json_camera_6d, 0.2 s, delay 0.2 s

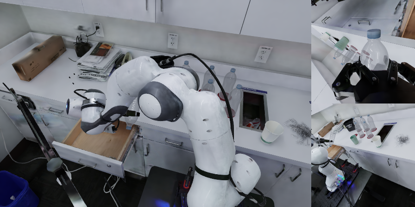R -112 57 1060, 74 14 66, -66 1 75, 71. Camera 893, 0 -71 -70
{"arm": {"position": [-0.112, 0.057, 1.060], "rotation": [-0.097, 0.991, -0.096, -0.664, 0.007, 0.748], "gripper": 0.071}}

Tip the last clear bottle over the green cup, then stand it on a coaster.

{"arm": {"position": [0.049, -0.001, 1.033], "rotation": [0.087, 0.986, 0.145, -0.446, -0.092, 0.890], "gripper": 0.031}}
